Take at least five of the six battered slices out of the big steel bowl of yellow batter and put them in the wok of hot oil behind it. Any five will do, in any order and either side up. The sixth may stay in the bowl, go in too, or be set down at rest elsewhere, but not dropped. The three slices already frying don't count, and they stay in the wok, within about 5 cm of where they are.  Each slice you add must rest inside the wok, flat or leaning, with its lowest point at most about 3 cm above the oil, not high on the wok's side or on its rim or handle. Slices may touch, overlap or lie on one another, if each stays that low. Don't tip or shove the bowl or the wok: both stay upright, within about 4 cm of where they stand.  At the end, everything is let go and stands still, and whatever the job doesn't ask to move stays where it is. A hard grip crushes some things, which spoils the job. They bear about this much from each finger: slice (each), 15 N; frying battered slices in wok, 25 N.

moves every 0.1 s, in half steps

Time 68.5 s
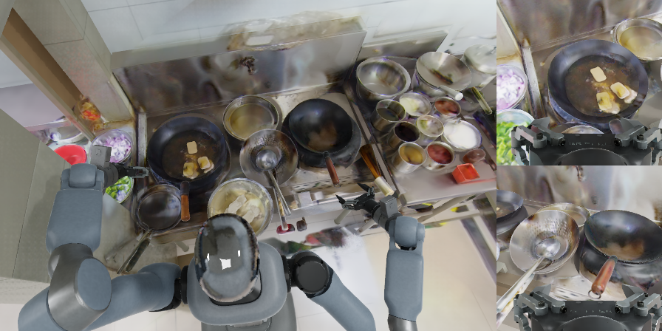C562 R594764359466556576590496544103e600737214 L392727365505582557599504486104e420629247

L518512497499504502465
L539524493496508502465
L571544485493512502474e478506490
L588556483492516504492e469508491
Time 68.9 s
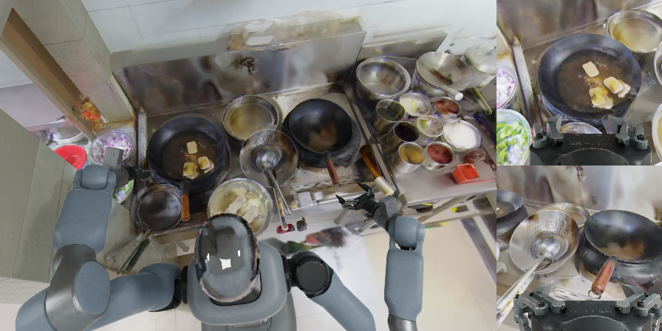C562 R594764359466556576590496544103e600737214 L401733364507584554598506480070e419629247

L610564478490520502500
L614570476487520503500
L615576472486522504500e482498532
L612574472489522504500e469502539
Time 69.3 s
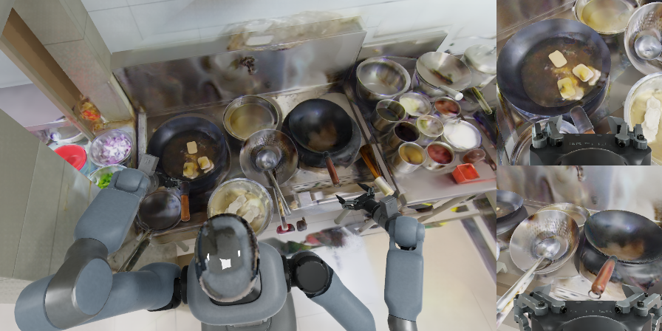C562 R594764359466556576590496544103e600737214 L421745361510587548594507467069e417629251

L617574473489522501500
L614574474486522504500
L612574472488522506500e492502583
L611574474489522504500e481508593
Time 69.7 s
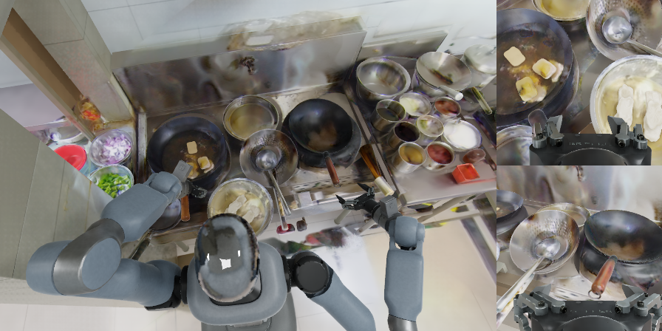C562 R594764359466556576590496544103e600737214 L444759357514591540588507453069e417628264

L615576472487524503500
L611576474487526507500
L596588480487522507500e521530633
L583600487488518506500e510548647
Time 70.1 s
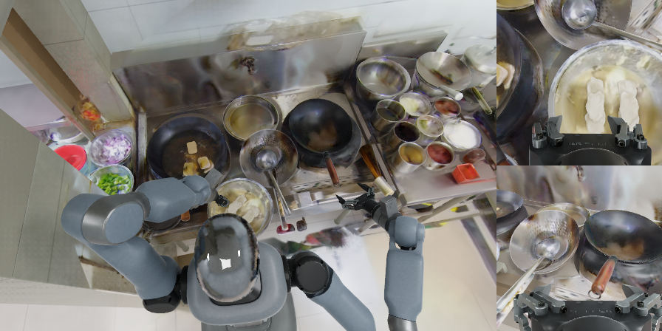C562 R594764359466556576590496544103e600737214 L467778351516595528578505438069e423632290

L561606488487508503500
L538604495491502505500
L515582497493500505500e500560595
L507560498e468558577
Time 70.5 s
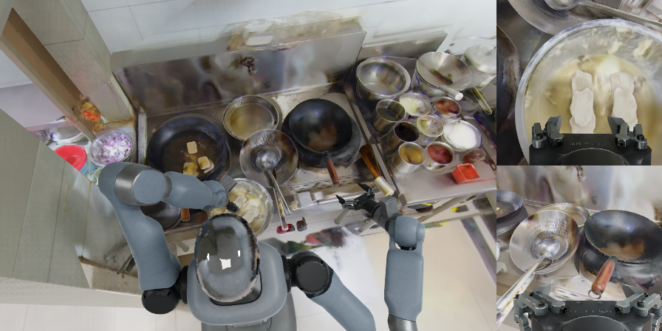C562 R594764359466556576590496544103e600737214 L474796350513597522576504436069e427643312

L506530499
L504510498
L503498503
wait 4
L498528512499500502495
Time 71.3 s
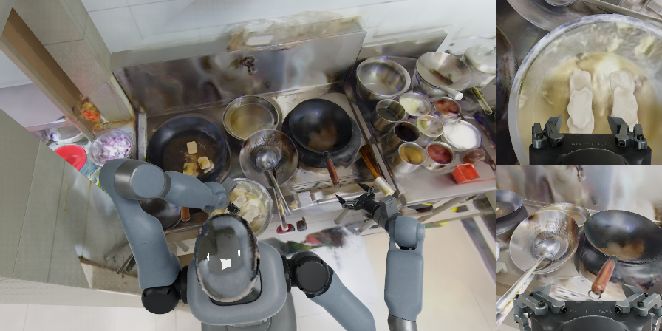C562 R594764359466556576590496544103e600737214 L474800351514597522576504436068e424647317

L498558522499500502495
L499564517499500502492e478566565
L504554511500500500492e464568558
L509542505498500499492
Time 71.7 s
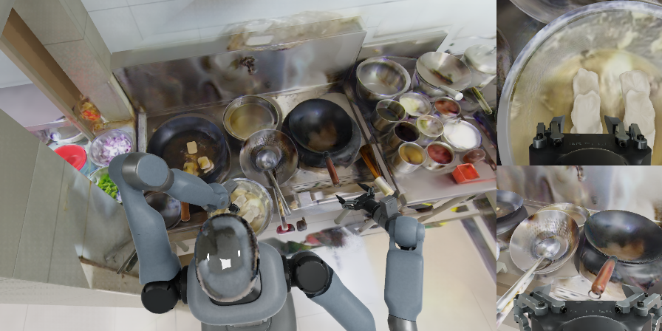C562 R594764359466556576590496544103e600737214 L474811354513597522576504436059e422658328

L506532502500500500492
L502516504500500500492e475530518
L498506499499500502492e471520510
L503500500500500500492
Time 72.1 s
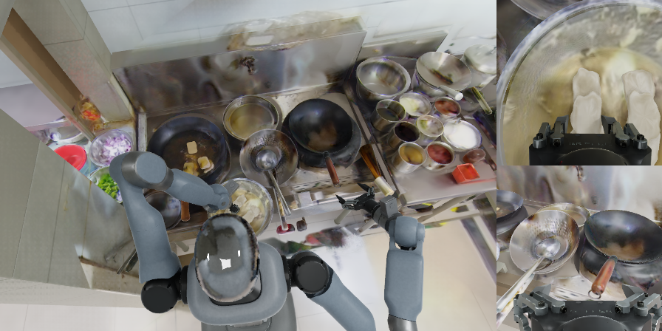C562 R594764359466556576590496544103e600737214 L475813355513597522576504436049e419663331

L503502497500500500492
L500502497500500500492
L500502497500500500492
L500502497500500500492
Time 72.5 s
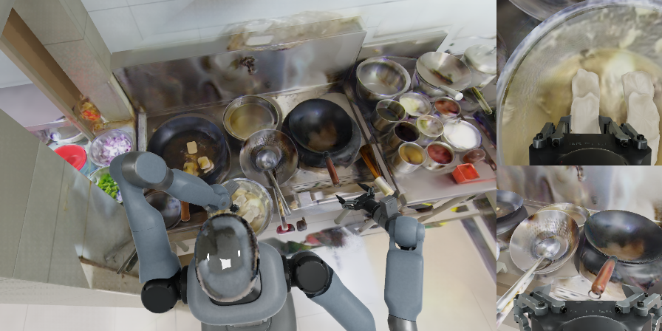C562 R594764359466556576590496544103e600737214 L475814355513597522576504436040e419663331

L500502497499500502492
L500500497499500502492
L500500500500500500492
L500500500500500500495
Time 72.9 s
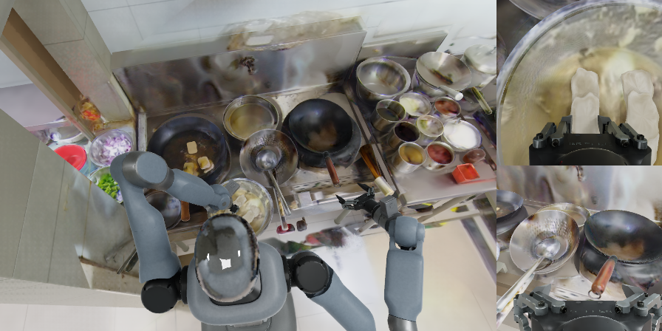C562 R594764359466556576590496544103e600737214 L475814354513597522576504436038e419663331

L500500500500500500506
L500478500
L500456500
L503424505501496498500e442472461
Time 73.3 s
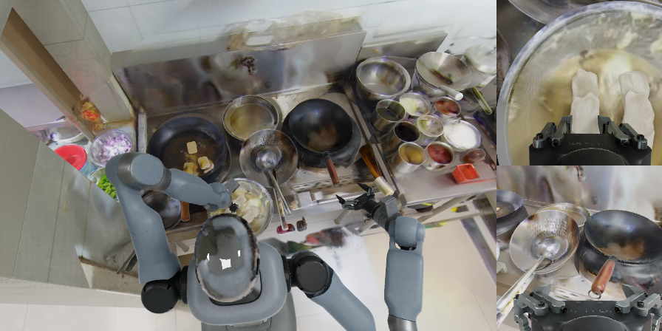C562 R594764359466556576590496544103e600737214 L475808354512597521577504436038e417659327

L506406505501492498500e430472453
L504388524501490498500
L495376542501488498500
L472400588508482496500
